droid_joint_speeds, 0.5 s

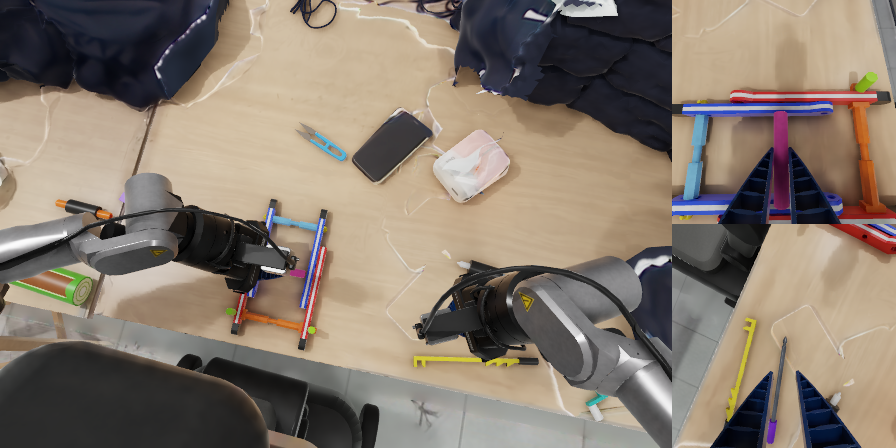R joints -68 -96 84 -116 76 -58 1, 259 -299 123, -13 22 -97, 86 50 0, 22. L joints -31 44 -50 -111 -117 -57 -57, 273 9 37, 3 -59 -81, -100 -6 1, 14. Camera 189 -120 911, 21 6 -98, 26 -97 0

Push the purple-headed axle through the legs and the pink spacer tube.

[0.10, 0.09, -0.02, 0.41, -0.21, -0.06, -0.33, 0.77, 0.00, 0.00, 0.00, 0.00, 0.00, 0.00, 0.00, 1.00]
